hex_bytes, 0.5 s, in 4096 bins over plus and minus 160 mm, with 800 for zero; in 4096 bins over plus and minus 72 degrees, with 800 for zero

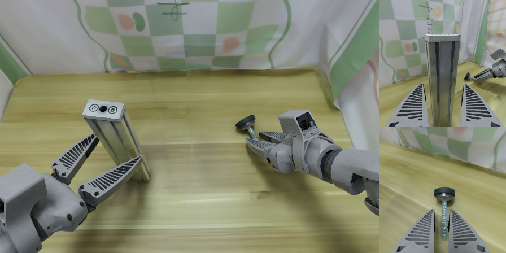R 174 605 314, -33 74 59, 88 1 48, 34. L -145 440 208, 50 34 80, 85 0 -53, 90. Camera 637, -1 86 50, 100 1 0

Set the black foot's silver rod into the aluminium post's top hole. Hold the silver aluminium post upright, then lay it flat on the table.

7F77FC8828027F57F4B818037FE85C8008008003BE
